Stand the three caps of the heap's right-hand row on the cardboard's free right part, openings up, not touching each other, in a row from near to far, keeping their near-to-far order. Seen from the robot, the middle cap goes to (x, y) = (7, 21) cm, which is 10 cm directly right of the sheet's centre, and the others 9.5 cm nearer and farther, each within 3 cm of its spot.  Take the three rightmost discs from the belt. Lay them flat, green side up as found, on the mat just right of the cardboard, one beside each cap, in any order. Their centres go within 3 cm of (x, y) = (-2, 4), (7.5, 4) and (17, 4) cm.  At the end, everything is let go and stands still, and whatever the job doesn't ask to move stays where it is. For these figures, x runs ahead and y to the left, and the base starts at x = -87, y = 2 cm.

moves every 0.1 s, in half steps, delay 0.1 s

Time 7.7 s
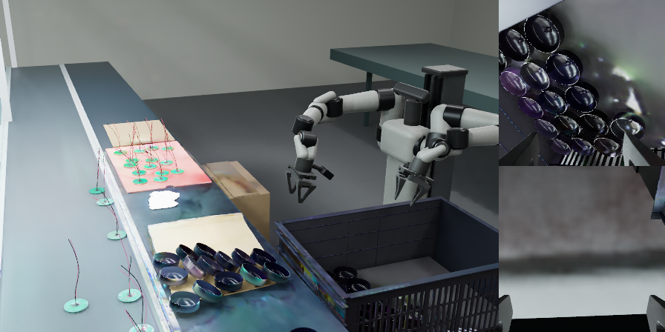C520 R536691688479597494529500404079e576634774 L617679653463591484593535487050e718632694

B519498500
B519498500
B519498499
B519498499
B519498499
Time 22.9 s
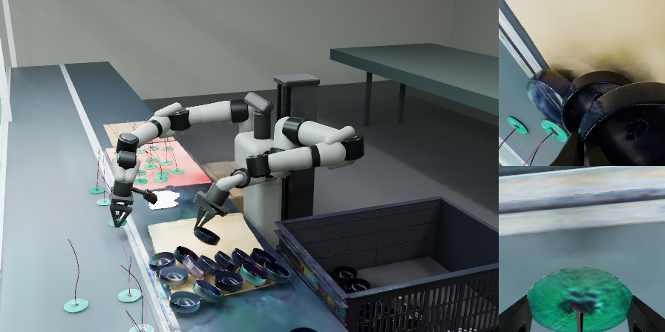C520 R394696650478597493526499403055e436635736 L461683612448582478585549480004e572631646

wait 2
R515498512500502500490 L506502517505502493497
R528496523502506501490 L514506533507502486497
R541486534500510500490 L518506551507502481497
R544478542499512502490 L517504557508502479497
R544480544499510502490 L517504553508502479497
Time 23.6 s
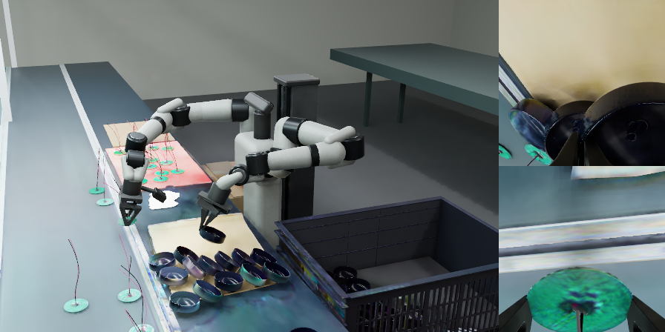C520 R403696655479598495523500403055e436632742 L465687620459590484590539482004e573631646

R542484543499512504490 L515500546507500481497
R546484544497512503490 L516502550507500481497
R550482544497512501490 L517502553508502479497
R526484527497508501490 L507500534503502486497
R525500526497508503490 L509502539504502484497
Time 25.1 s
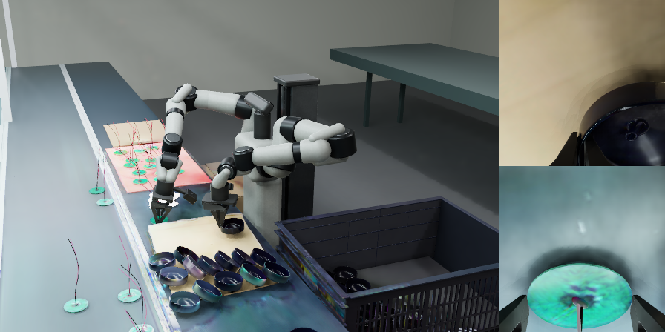C520 R423704674478598500508501400060e442622759 L477699650502600502599499483004e565627641

R499462491 L496504501497500501521
R487438502 L496480499499500502517
R474422514 L494460498
R450442531e508494541 L490454486497500508500
R441466538497500501500e500506540 L487460472493498514500
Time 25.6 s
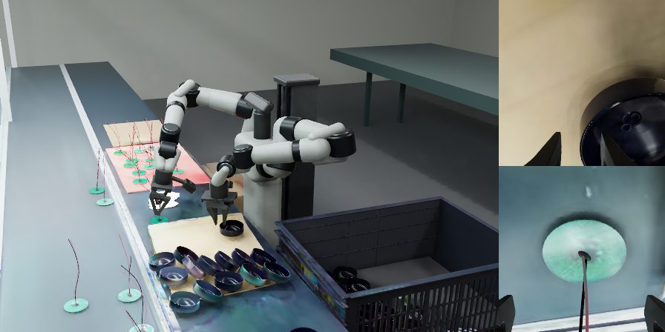C520 R422696675479598499510501400076e444619762 L476697651502600502598499483023e565627641

R437486543 L486466467492498516500
R435494544499504497500 L481470459490498522500
R436496542 L476476449490498526500e524528515
R432498546 L474480442490498528500e523532513
R456500527 L479478465491500520500
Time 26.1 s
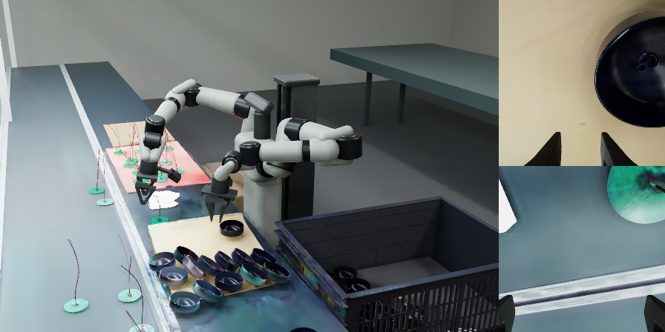C520 R408691686480598499510501401076e444621770 L474691641486599497598513485023e571631645

R457498525 L473472469488502521500
R448496532 L475484459489500524500
R434500542498502499500 L473486445490498528500
R451500529 L485492465494498517500
R457502525 L484492467494498517500
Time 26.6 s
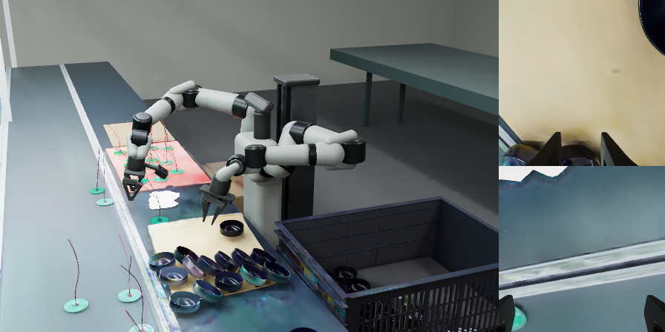C520 R396692695481598499509501400076e444623774 L468687631469594489594529483023e574634646

R452502532 L480488456492500523500
R436502542496502499500 L478488443490498528500
R455502530 L485490465494498517500
R458506527 L486492469494500517500
R456508527 L480488461492500523500
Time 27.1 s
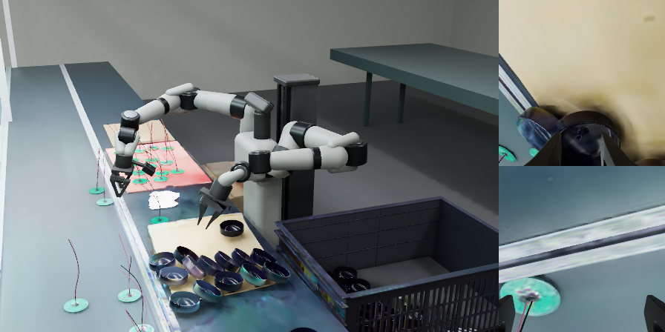C520 R386693704482598499509501400076e442626776 L464685622454587483588543481023e575636647

R445508533 L483490453490498522500
R459510525499502497500 L485490465492498516500
R469506516 L486490469495500515500
R472506511 L487492472495500515500
R478506509 L491494473493498512500
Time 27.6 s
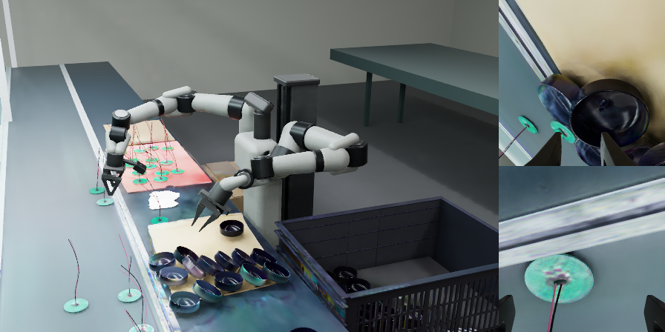C520 R376694711483599499508500400076e440629776 L461683614441578478581555480023e575636647

R480506508 L490496481494500511500e494486498
R484504503 L490494479497498509500e494484498
R485502501 L495500485498498506500
R487500500 L498504489499498504500
R487500500 L494496487497500508500
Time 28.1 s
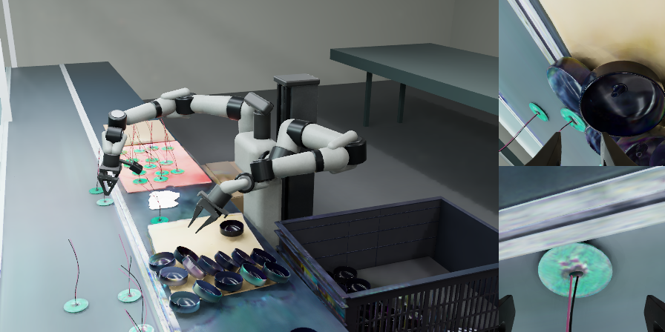C520 R373695714483599499508501400076e439631775 L459682610437574476578559478023e574634647

R488500498 L495496485497500508500
R490502498 L497498486498498506500
R490502498 L497498490
R492500497 L496498492
R493500495 L498498493
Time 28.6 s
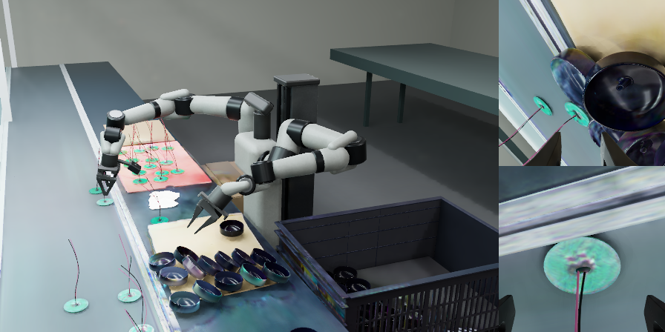C520 R371696715483599499508501400076e438632775 L458681608434571475575562478023e574634647

R496500492 L498498495
R496500492 L498498495
R496498492 L498498495
R496498492
R497500497
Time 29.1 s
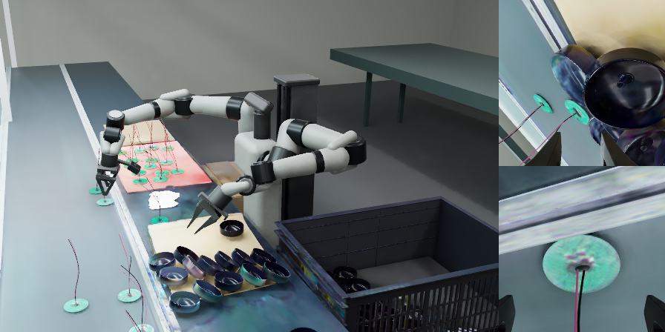C520 R371696715483599499509500400076e438632775 L458681608434571475575562478023e574634647

hold
hold
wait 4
R498514499 L489510496503502492500
R494530500 L478522490507502486500
R494548500 L472532490514502480500
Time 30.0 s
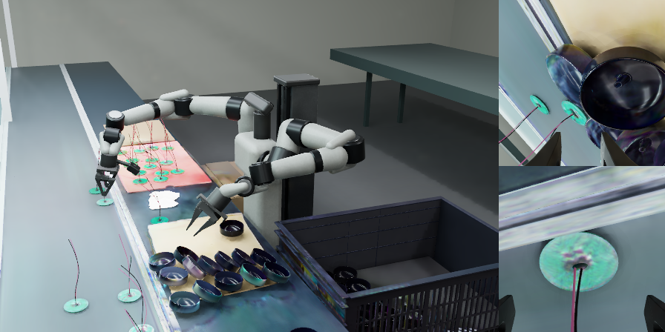C520 R370697714482598498509500400076e438633775 L457683606436573475577560479023e571632645

R491556501 L467530490514504480500
R494542500 L469536493512504479500
R496528501 L472542496512504479500
R496514499 L473540499507504488500
R496512499 L475536497502504494500
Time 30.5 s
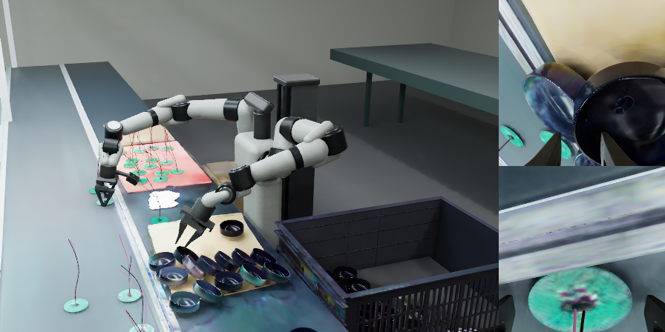C520 R369707715483599498510500400076e436637774 L450691602448584484585550483023e557624637

R498510499500500500496 L480528501
R500510500 L486520497
R500510500501500498470 L492508499500500500477
R502510501501500498472 L496502499500500500477
R504510501501500498484 L498496499500500500489
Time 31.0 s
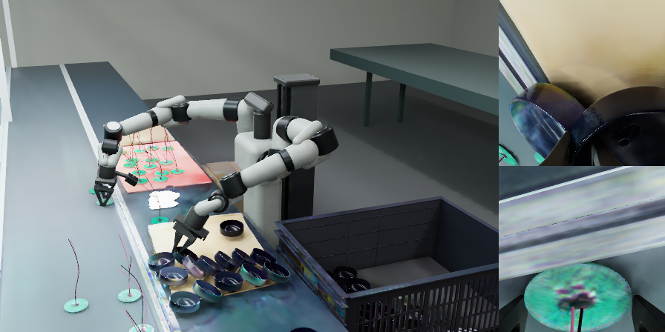C520 R368707714482598498509499400058e435637774 L447697602449585485586548483012e550623634

R504508501501500498490 L498496499500500500490
R504508501501500498490 L498498499500500500490
R504508501501500498490
R506494502 L502486505
R508480503 L507472511
R512448507 L511446521
R517418506 L514424533
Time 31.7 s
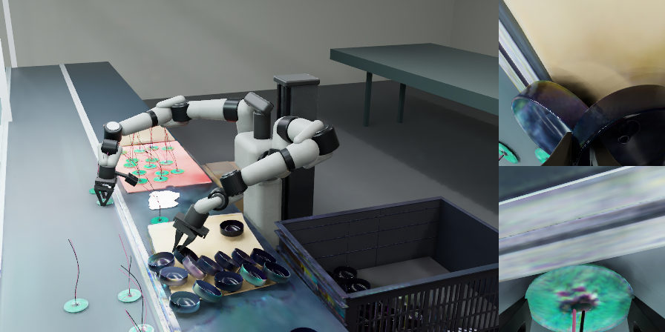C520 R368706714484599497508499400055e436637773 L447694603450585484586547483010e551623635

R511430504 L506442524
R501470504 L502476511
R504502508 L502500505
R505506508 L502500507
R504506508 L502500505
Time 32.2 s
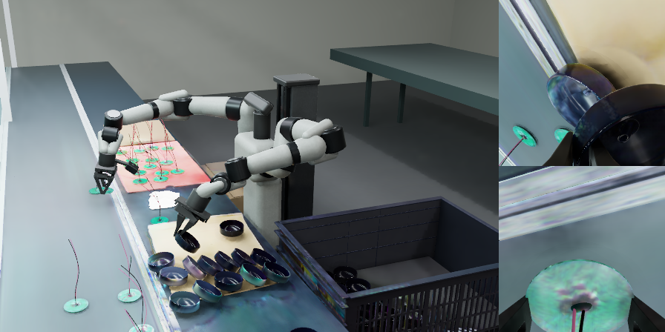C520 R369695714482598497509498400055e437632774 L448685605449584484585549482009e556623637

R504506508 L501500504
R502504505
R503502503
hold
hold
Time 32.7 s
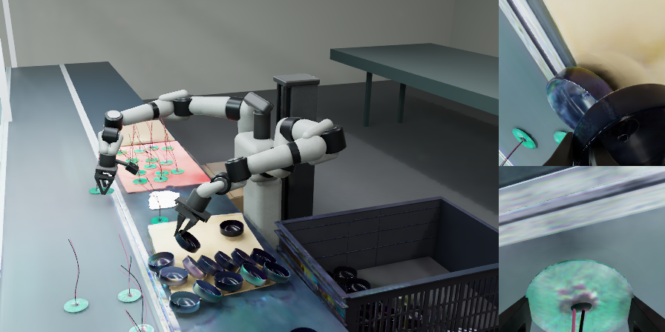C520 R369696715483598498509499400055e437632774 L448685606449584485586549482009e557623637

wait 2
R516494491500502500490 L504504518502500490491
R531490484500506500490 L507506539505500481492
R544480478501508503490 L507508558507500470492
R548470475499508504490 L506506566504502465492
R529476485499504504490 L498500546501502479492
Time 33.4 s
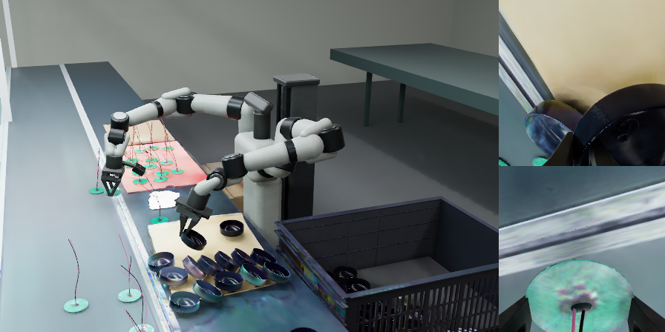C520 R378696711485599499506500400055e440630776 L451688614464593489593534485009e555622637

R526482486499506504490 L501502545501502479492
R538484482501510503490 L507506556505500470492
R533484485 L501502545502502477492
R531480479499504504490 L499504549501502479492
R538486478499508504490 L508510554504498472492
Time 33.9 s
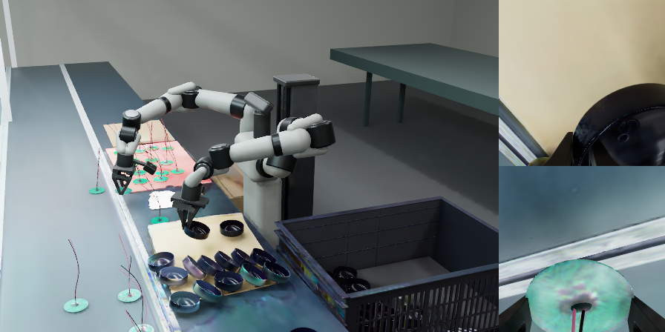C520 R387693708484599500502500400055e444625779 L453690627485599493598513484009e548619636

R535490481 L503506550504502478492
R535486479499504502490 L501514545503504475492
R542488479499510502490 L507526545503500467492
R557492472499508502490 L503542544503502474492
R558490468499506502490 L499550527502500488492
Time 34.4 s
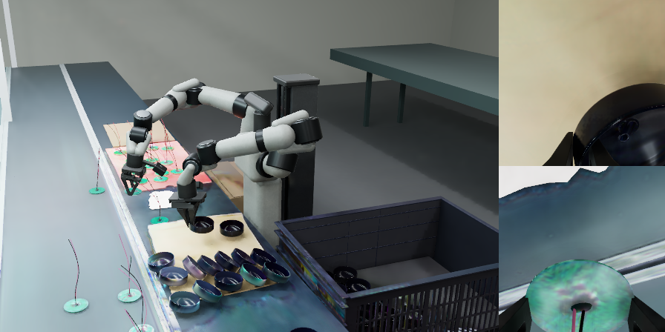C520 R398692703484599500496500400055e447622780 L455693640509599496598490483009e538616634

R555492471501508503490 L498544510
R555494471501508503490 L499534502
R558494470499508504490 L496516499499500502516
R559496466499506504490 L494506498497500501516
R559496466499506502490 L495484496497500503514
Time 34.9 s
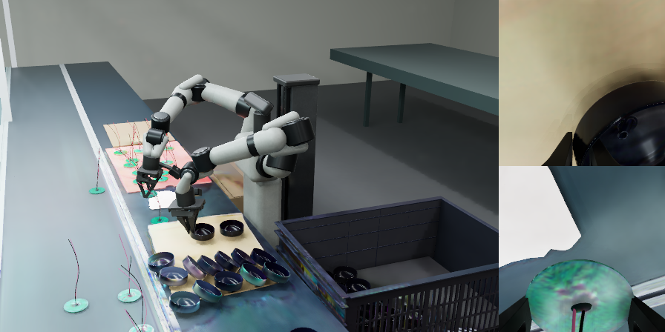C520 R412692697484599502488500401055e450618779 L455700642513599498598487484016e533616633

R559494466499506502490 L495468496
R557496467499506502490 L488452481499500504500
R554496469499506502490e497494480 L479440465499500508500
R536498477 L481454463497498508500
R534496478499502502490 L479474454497496508500
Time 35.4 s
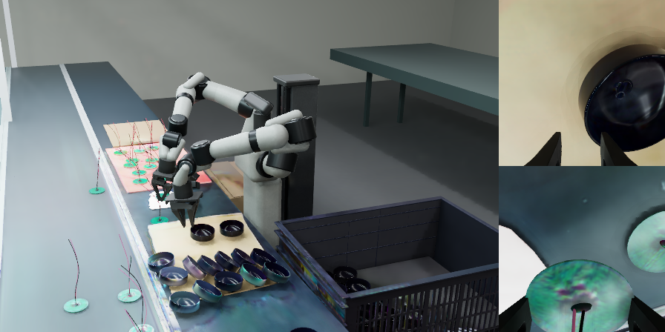C520 R426692690484599503483500402055e451615775 L453692639511599496598489483023e534616633

R533496480499506502490 L470484442498498510500
R541496476 L462484429497496514500
R542496473499504504490 L463492431495498513500
R539498474499506504490 L461492432495500513500
R540500472 L461492431497498514500
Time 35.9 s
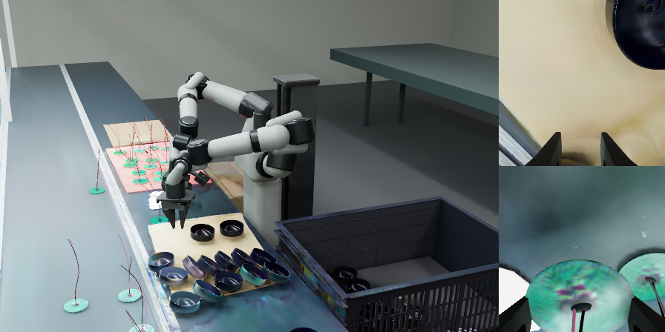C520 R435693687484599505477502403055e450614770 L446688624502600494599497485023e533616632

R536508473497502503490 L461494432497498514500
R530516475 L461494432495500513500
R532522477497504501490 L460494434495500513500
R523536485 L460494434497500514500
R515546488 L461496432497498514500
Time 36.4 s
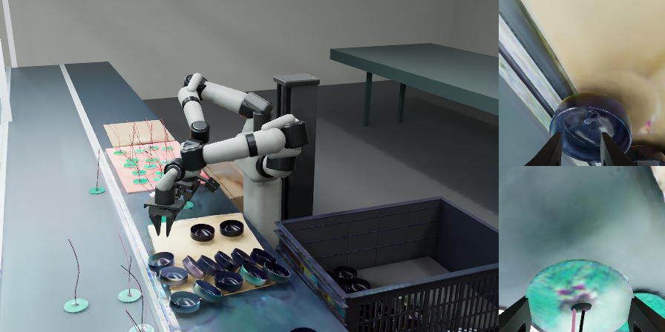C520 R443696682484599505474500404055e449614763 L437685608492599491599507486023e529618630

R507538494 L471498451497498509500
R501524492 L486502480
R496520492 L492500499
R498514495499500502523 L492498499
R498504493499500502523 L492498497
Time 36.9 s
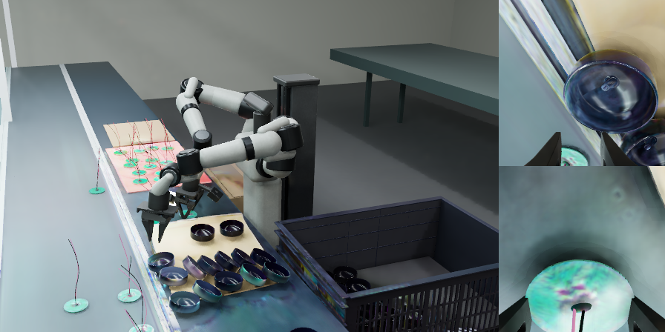C520 R446704682485599506474502403058e447616760 L434685600488599490599511488023e525619628

R496478492499500504517 L492498499
R496460494e520476509 L496498499
R481438499497498503500
R468428512
R467444514
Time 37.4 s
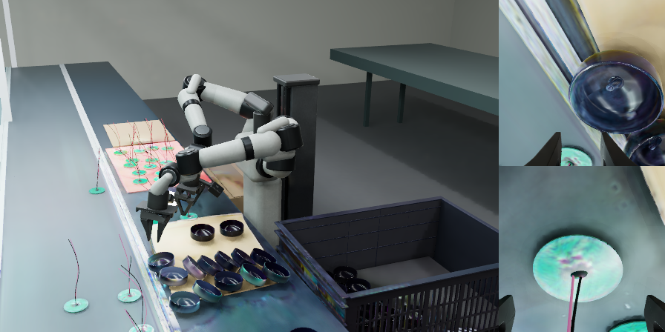C520 R445698683485599505476502403076e449613762 L433685600487599490598512487023e525619628

R458466521499498504500
R444482531499494502500
R428482540497494503500
R447490528
R454498528499500502500
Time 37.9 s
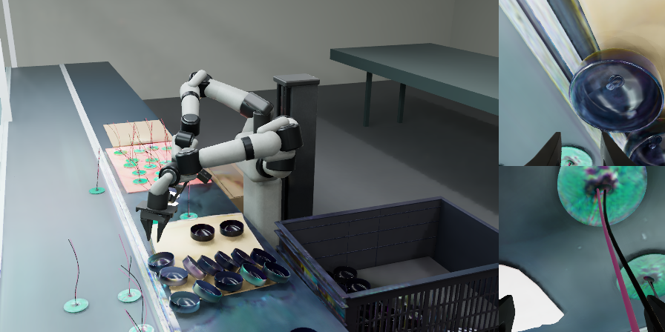C520 R434691689484599503480500402076e453612773 L433685600486599490598512487023e525619628

R446500531501494503500
R430502545500496500500
R446500531
R453500530499498502500
R445500535499494502500
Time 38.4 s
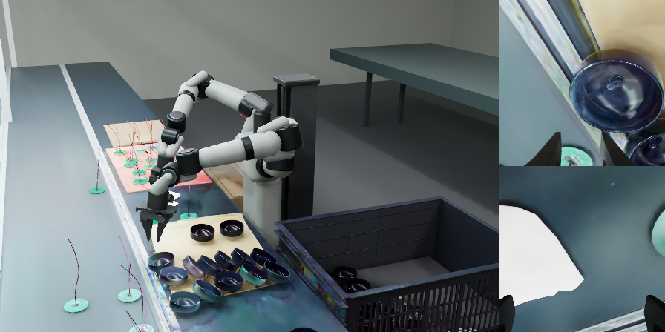C520 R423691697484599502484500401076e454615780 L433685600486599490598512487023e525619628

R433502544499496502500
R444500531
R452498527499496502500
R443498533499492502500
R430498540497496501500
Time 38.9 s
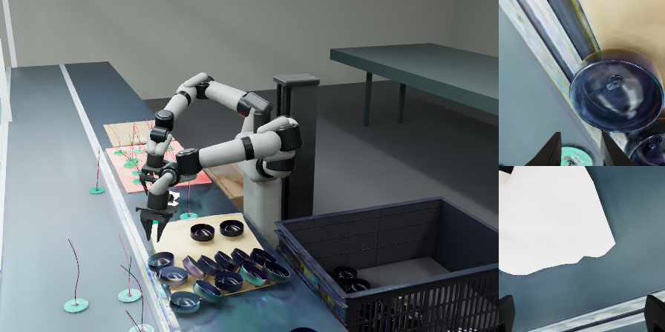C520 R412692705484599503490501401076e454617784 L433685600486599490598512487023e525619628

R447496530
R452498525497496501500
R445496527499492502500
R429496538499496504500
R450498526
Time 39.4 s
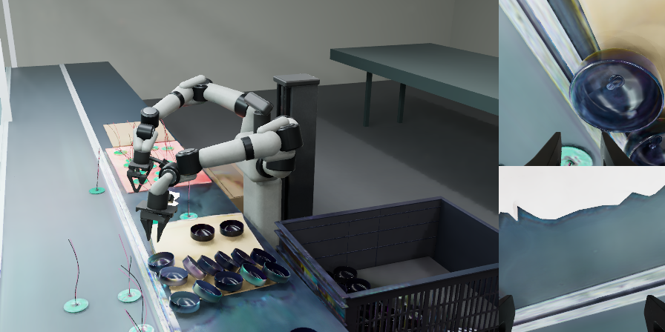C520 R399692713484599502494501400076e453620786 L433685600486599490598512487023e525619628

R455500524497496501500
R444500531497492501500
R427500542497496501500
R452502525
R456504522497496501500
